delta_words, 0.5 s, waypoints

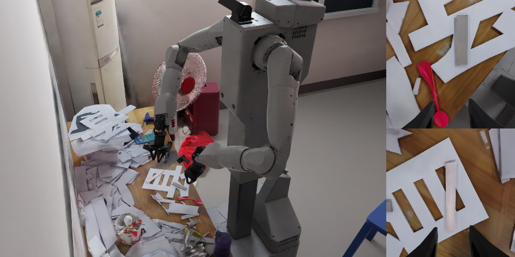R -200 1302 1603, -17 95 -28, -79 3 61, 33. L -14 1305 1439, -29 94 16, 55 2 83, 36. Base. Head 0 60. Camera 1411, 0 56 83, 100 0 0

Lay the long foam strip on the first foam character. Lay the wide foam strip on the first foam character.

R right 1 up 1 away 8 tipaway 0 open 1 L right 12 up 6 near 9 tipaway 1 open 1 B500500500
